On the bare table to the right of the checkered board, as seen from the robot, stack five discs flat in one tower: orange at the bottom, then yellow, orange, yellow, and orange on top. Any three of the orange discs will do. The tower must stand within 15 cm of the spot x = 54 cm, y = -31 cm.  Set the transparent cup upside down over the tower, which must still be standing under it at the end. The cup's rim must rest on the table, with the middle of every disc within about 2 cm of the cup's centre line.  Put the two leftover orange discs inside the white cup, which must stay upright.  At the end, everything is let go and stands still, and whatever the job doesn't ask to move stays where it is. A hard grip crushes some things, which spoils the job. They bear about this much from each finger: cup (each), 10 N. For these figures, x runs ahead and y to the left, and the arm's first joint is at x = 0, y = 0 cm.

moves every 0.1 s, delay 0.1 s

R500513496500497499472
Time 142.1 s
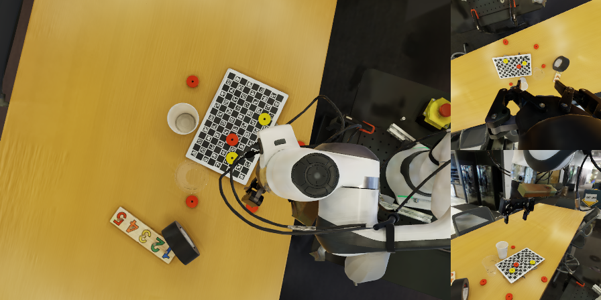C586 R515775257482598503448493415084e647698248

R500527491500494498472
R500540487500490498475
R500547484501488497485
R500547484501488498495
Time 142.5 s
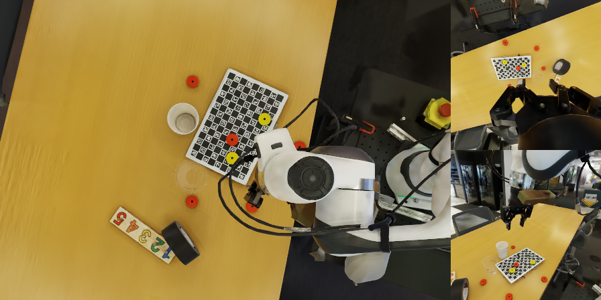C586 R515782255484599503452495412059e645697249

R500547484501488498500
R500546484500488498500
R500547485500487497500
R499534489500490498500
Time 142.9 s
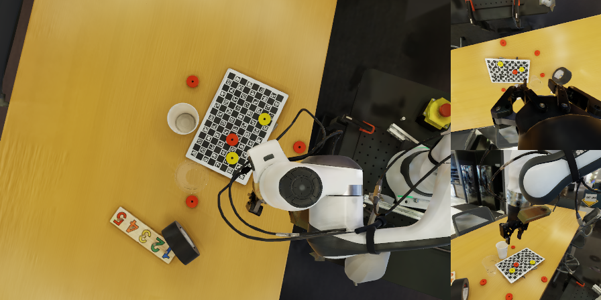C586 R515796250486599502462496408056e640696250

R499534489500490498500
R498536488501489498500
R499542486501488498500
R499533489501490499500
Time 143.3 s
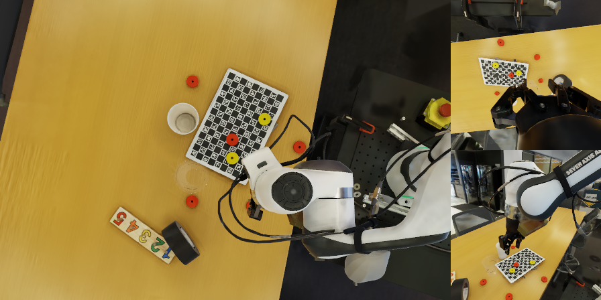C586 R515807247489599500470497405056e633696251

R499535490501490498500
R499537490501489498500
R498542489502488498500
R498534491501490499500
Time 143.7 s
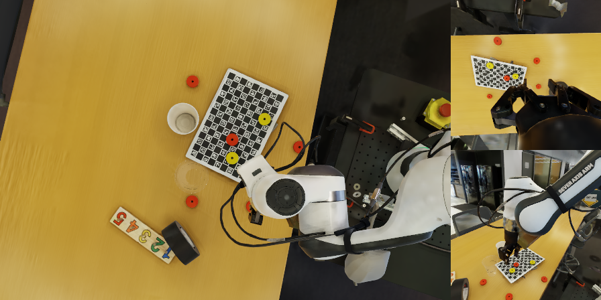C586 R516818244491600500479498402056e626696253

R498536490501490498500
R498538490501489498500
R498543488501488498500
R499534490500490498500
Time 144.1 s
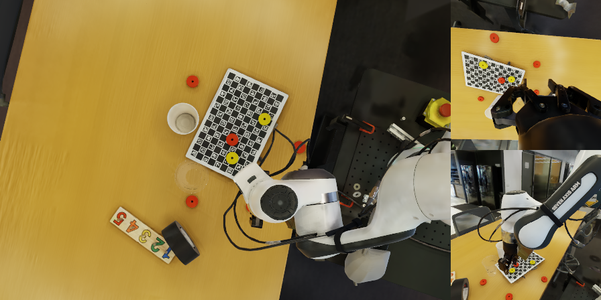C586 R516830241493600500489499401056e616697255

R499537490500490498500
R498539491500489498500
R497543490501488498500
R496534491500491498500
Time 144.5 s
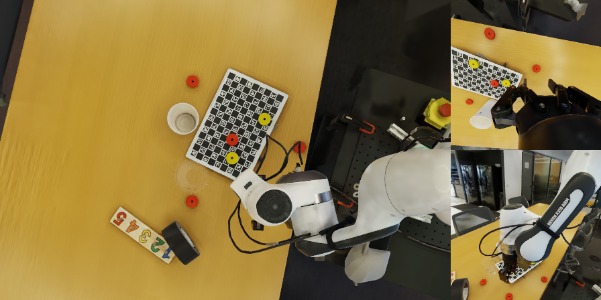C586 R517840239496600500497500400056e607699257

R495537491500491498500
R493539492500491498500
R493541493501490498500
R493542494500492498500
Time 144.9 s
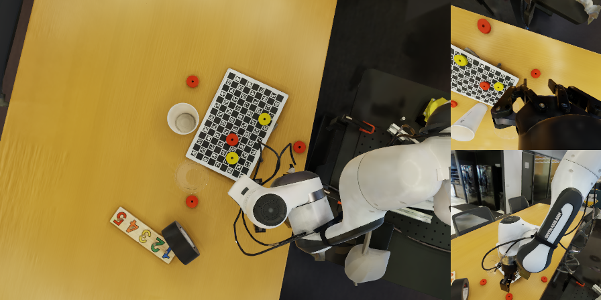C586 R518851236498600500508500400056e597703259

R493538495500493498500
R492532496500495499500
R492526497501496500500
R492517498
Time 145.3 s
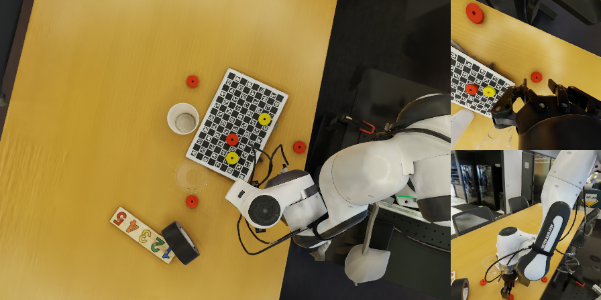C586 R518862235501600499515499401056e587708261

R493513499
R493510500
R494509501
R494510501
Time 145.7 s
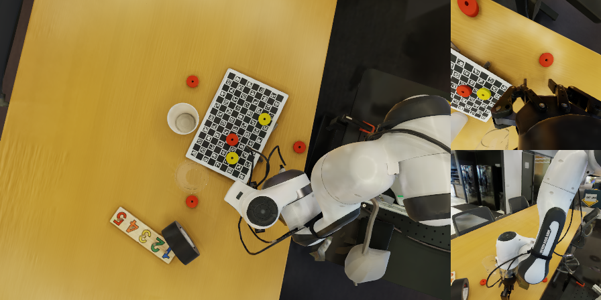C586 R517867234501600499517499402056e582711261

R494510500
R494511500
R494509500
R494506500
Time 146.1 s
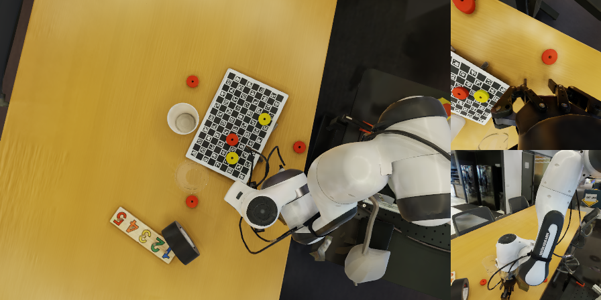C586 R517869235501600499517499402056e580712260

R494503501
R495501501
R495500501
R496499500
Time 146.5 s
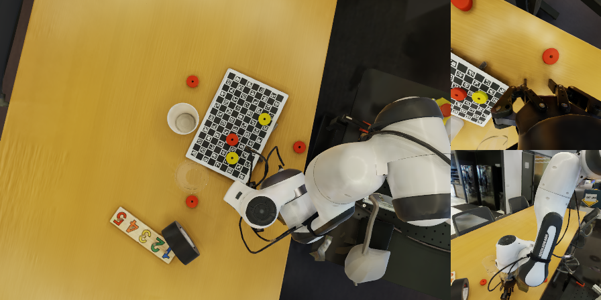C586 R516870235500600500517500401056e579713260

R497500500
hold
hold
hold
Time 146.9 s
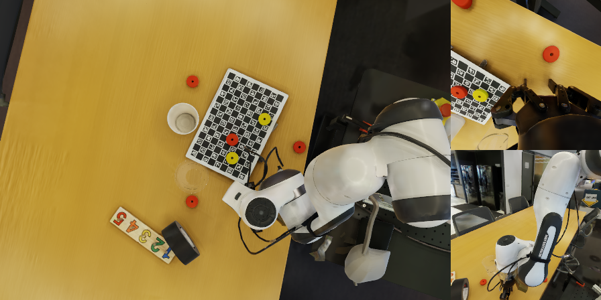C586 R516870235500600500517500401056e579713260

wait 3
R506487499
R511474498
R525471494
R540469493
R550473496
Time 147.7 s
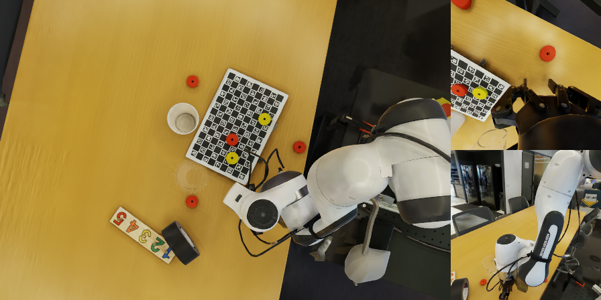C586 R518867232499600500517500402056e582711259

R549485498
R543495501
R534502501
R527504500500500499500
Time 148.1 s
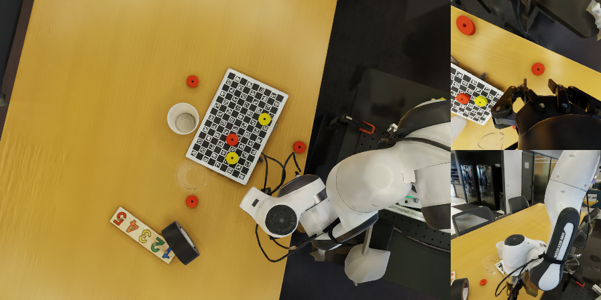C586 R528865230500600500517500402056e588707258

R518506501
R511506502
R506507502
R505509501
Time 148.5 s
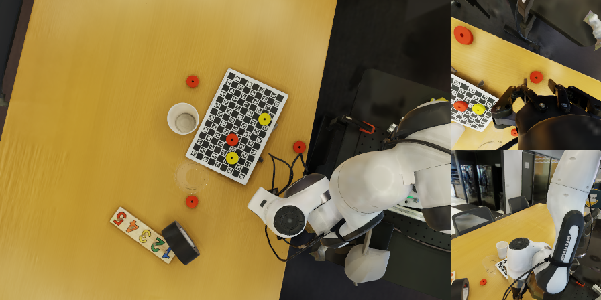C586 R532867230501600500518500402056e588707257

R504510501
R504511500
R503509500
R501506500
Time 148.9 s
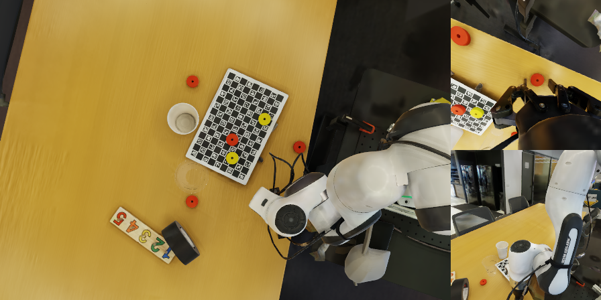C586 R533870231501600500518500402056e586708257

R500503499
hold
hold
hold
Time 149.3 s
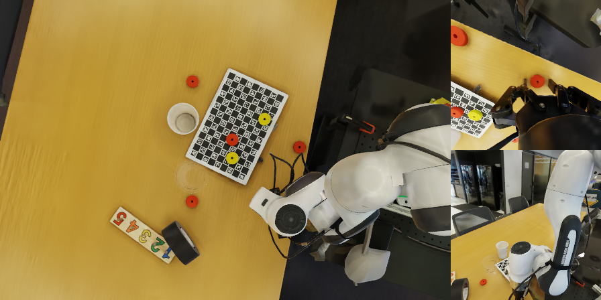C586 R533871230501600500518500402056e585709257

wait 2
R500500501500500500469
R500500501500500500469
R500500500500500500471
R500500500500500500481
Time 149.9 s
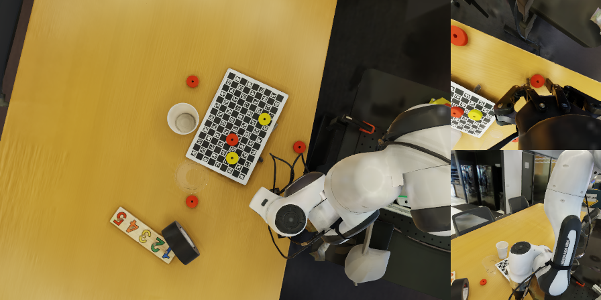C586 R533871231501600500517500402040e585709257

R501500500500500500489
R501500500500500500489
R501500500500500500489
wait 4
R498487503
R496474505500499500490
R483461517500495500490
R473452532501490500490
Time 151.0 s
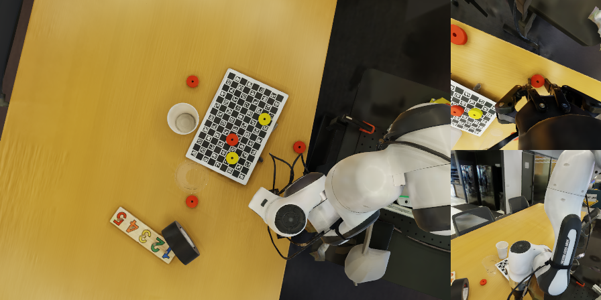C586 R532869230500600499518499402036e586708257

R468454541501488500490
R468461543501488499490
R471469540501488498490
R482479526501491497490
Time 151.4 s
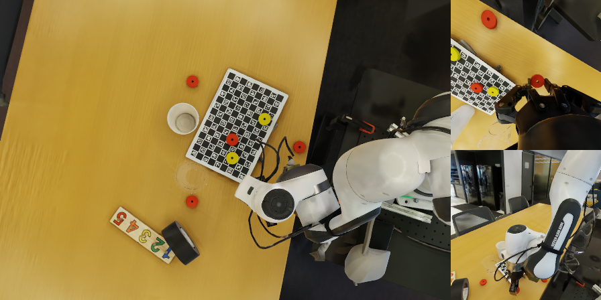C586 R522858240498600500527500404036e593704261

R481482523500491497490
R479483523500490497490
R473481528499489497490
R479485523499491498490
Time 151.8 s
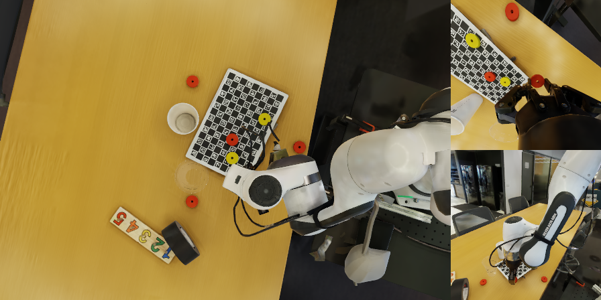C586 R515853248498600501535502406036e594704263

R477485524498491497490
R476487523498491497490
R472486526498490497490
R477489520498492497490
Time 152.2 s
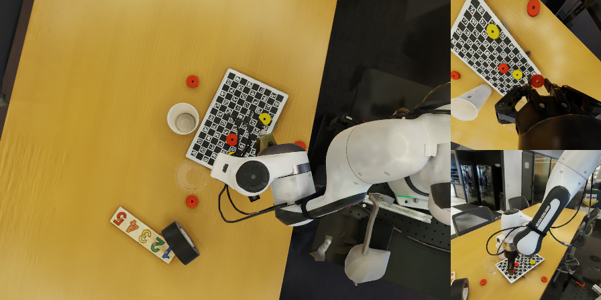C586 R508849257498600502542503409036e594704266

R476489521497491497490
R474489523497490497490
R470487527497489497490
R476490521497492497490
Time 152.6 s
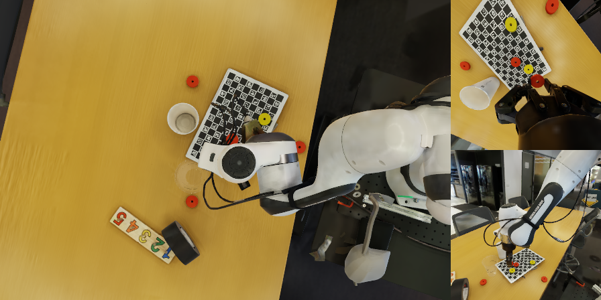C586 R500845264498600503549503413036e592705268

R474489522497492497490
R473489522497491497490
R469487527497489497490
R476490521497491497490
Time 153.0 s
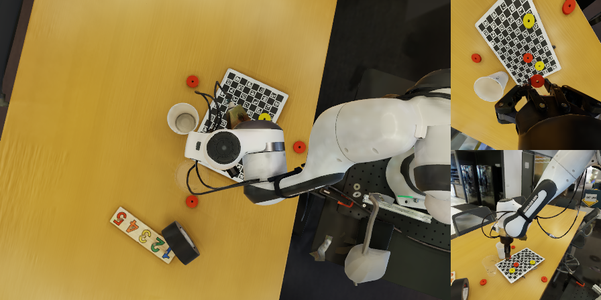C586 R492842272498600503555503417036e590707272

R474490524497491497490
R472491525497490497490
R468489529497489497490
R474491523497491497490
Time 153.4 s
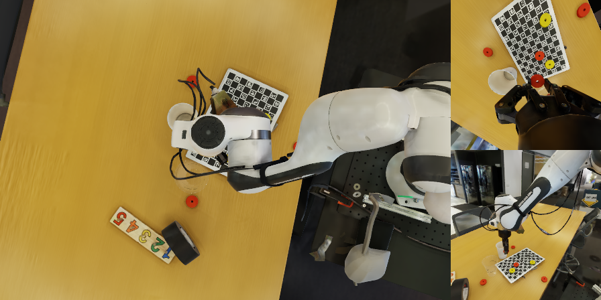C586 R485839279498600503562503421036e587710275

R473493525497491497490
R471494526497490498490
R466494531498488498490
R473495525498490498490
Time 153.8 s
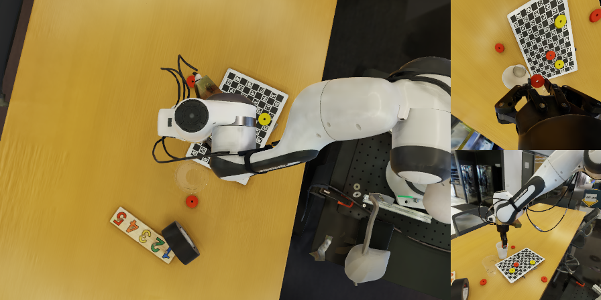C586 R477837287499600502567502426036e583714278

R474507524498490498490
R475518523498490498490
R478521520498490497490
R484527514497493497490
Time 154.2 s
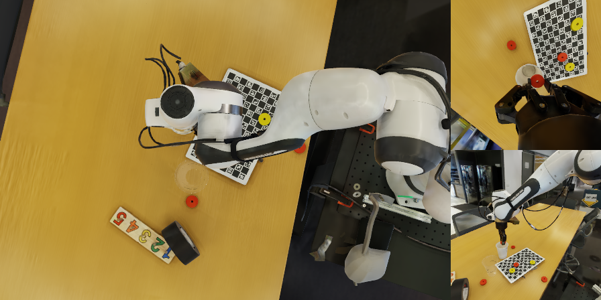C586 R470838294498600503573503432036e578719282

R490527508497495498490
R494525504497496498490
R496521502498497499490
R495513501498497500490
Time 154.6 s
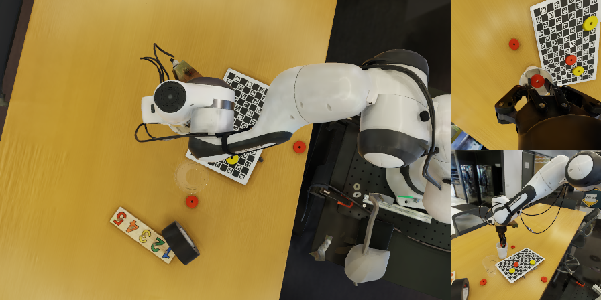C586 R468848297501600501575500434036e573725285

R494510501499497501490
R494508501
R495508501
R495508501
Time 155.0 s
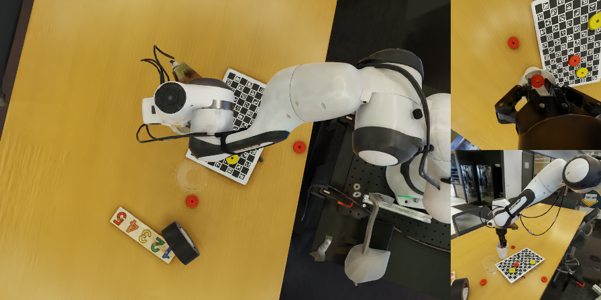C586 R468851297501600501575500434036e571727286

R496509501
R495509501
R495507501
R495504500
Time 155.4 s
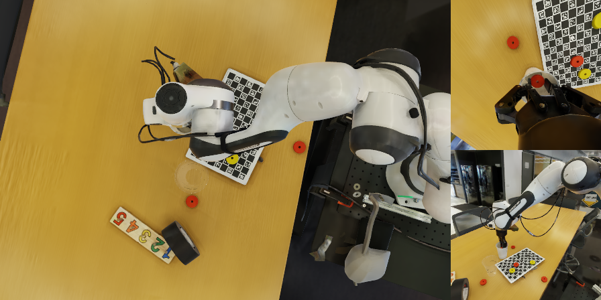C586 R468854297501600501576500435036e571729286

R495501500
R495500500
R496500500
R496500500
R496500501
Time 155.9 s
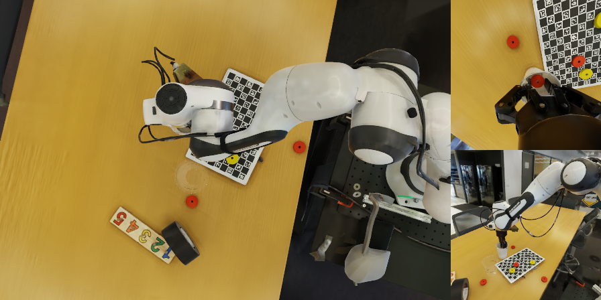C586 R467854297501600501576500435036e570729286

R497499501
R498499500
hold
hold
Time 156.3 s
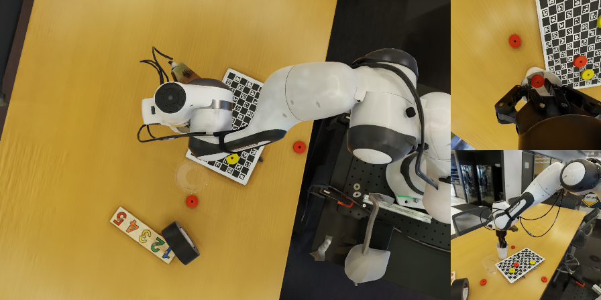C586 R466854297500600501577501436036e570730287

hold
hold
hold
hold
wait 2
